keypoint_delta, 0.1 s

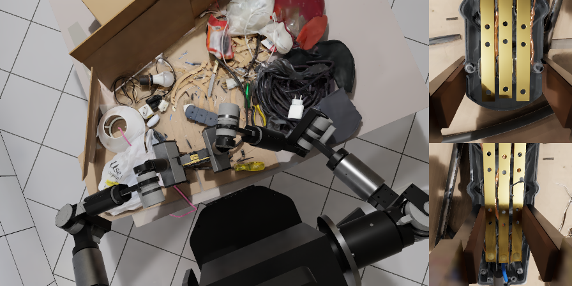R -17 1366 65, -15 99 -5, -30 0 95, 25. L -104 1386 39, 34 94 9, 29 -1 -96, 44. Camera 1419, 0 100 7, 100 0 0

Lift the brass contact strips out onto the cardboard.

R500494500493501524508501476 L500500500499500505502500495
